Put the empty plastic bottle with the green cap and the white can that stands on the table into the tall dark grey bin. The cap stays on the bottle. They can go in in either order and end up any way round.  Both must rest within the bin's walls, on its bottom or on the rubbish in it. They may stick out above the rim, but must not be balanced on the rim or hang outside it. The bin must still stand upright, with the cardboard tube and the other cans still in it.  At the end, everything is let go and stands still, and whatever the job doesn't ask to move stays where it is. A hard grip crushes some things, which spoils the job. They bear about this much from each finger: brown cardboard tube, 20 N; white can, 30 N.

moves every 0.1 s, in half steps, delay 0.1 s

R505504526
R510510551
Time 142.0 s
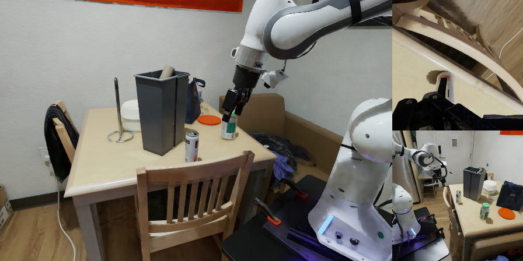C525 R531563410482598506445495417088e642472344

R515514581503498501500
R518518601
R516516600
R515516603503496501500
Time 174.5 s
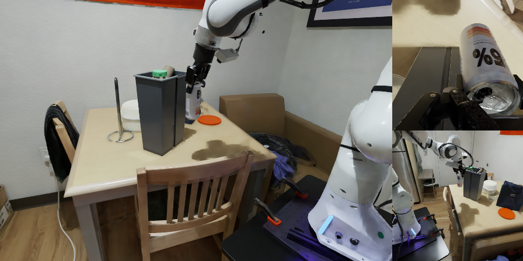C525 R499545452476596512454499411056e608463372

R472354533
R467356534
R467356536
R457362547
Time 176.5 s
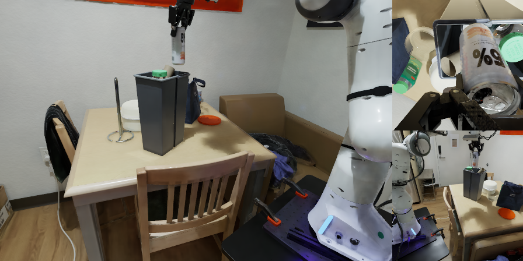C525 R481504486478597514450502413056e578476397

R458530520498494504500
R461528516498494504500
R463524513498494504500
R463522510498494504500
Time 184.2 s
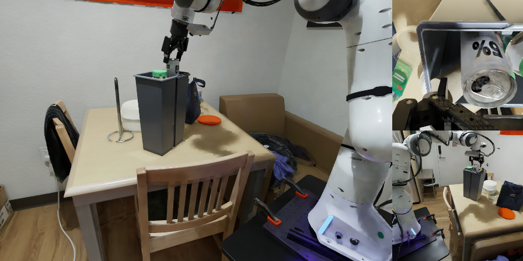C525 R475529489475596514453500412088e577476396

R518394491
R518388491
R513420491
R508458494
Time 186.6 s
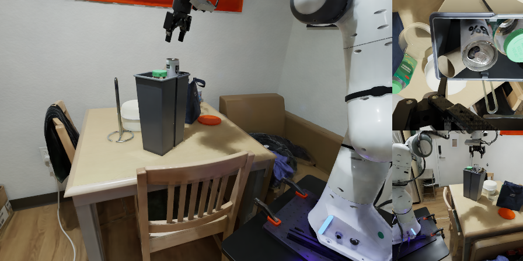C525 R477511488476596513452500412088e576477398

done
